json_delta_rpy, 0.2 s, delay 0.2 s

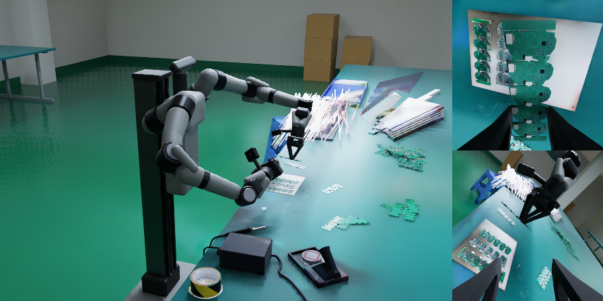R 429 -49 165, 1 100 0, 77 0 64, 48. L 458 202 113, -10 -26 -96, -5 96 -26, 33. Base. Camera 800 -1645 819, -31 89 -34, 94 33 0

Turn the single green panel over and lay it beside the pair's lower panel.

{"right": {"grip": 0.55}, "left": {"position": {"x": 1.1, "y": 6.1, "z": -14.0}, "rotation": {"roll": 5.5, "pitch": -3.0, "yaw": -3.2}, "grip": 0.00}}
